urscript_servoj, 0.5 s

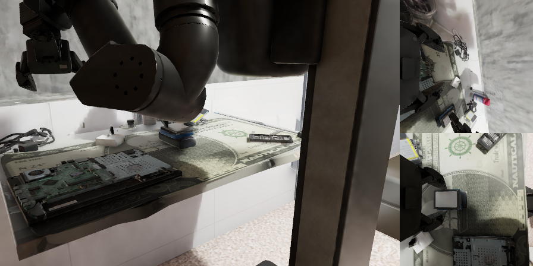R joints -62 -24 82 -87 33 -27 83, 389 -21 65, 0 0 -100, 0 100 0, 69. L joints 20 11 28 -153 -13 74 -55, 374 335 212, 77 -22 -60, -27 -96 1, 92. Camera -418 504 306, 76 -59 -27, -61 -79 0
servoj([-1.0811, -0.4104, 1.4283, -1.5192, 0.5763, -0.4628, 1.4540]) # right
rq_move(65) # right
servoj([0.3480, 0.1860, 0.4900, -2.6738, -0.2332, 1.2997, -0.9563]) # left
rq_move(0) # left

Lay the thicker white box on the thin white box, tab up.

servoj([-1.1193, -0.5730, 1.3753, -1.6979, 0.4763, -0.4743, 1.5361]) # right
rq_move(63) # right
servoj([0.2511, 0.5024, 0.3644, -2.4751, -0.1660, 1.2195, -1.1066]) # left
